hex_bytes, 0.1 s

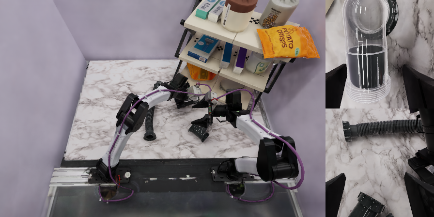R 153 783 418, -97 20 14, 14 1 99, 86. L 121 913 585, 57 77 28, 17 23 -96, 75. Camera 940, 0 87 50, 100 0 0

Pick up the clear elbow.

8008008008008008000007FA805802800800800217
